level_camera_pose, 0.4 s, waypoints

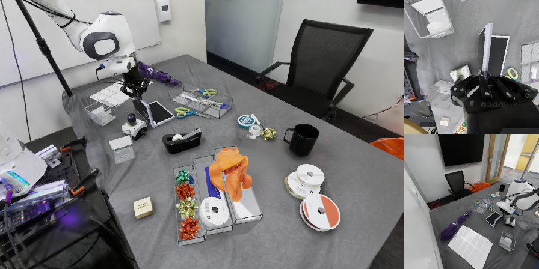R -305 480 786, 2 100 2, 79 -3 61, 7. Camera 603, -3 67 75, 100 5 0
R424620446502600502579497561007

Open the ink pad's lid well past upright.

R424620446502600502579497561046
